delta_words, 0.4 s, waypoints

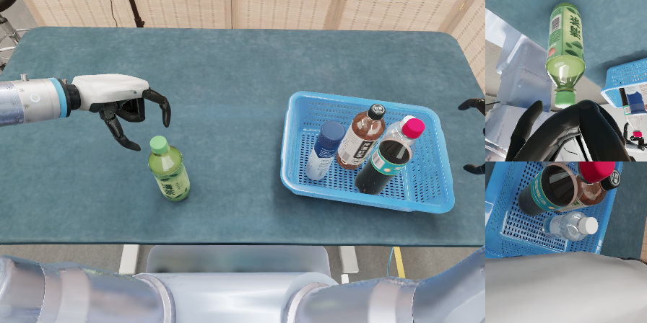R 404 450 315, -30 83 48, -14 -53 83, 96, tips -16 77 132, -24 158 132, -27 83 82, -42 84 70, -57 82 62. L -159 459 324, 54 71 -45, 64 0 77, 61, tips 19 88 125, 34 139 135, 32 80 79, 45 82 66, 61 82 59. Camera 666, 1 86 51, 100 -1 0

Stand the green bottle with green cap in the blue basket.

L right 13 down 17 near 11 tipaway 0 open 1t500500500i500500500
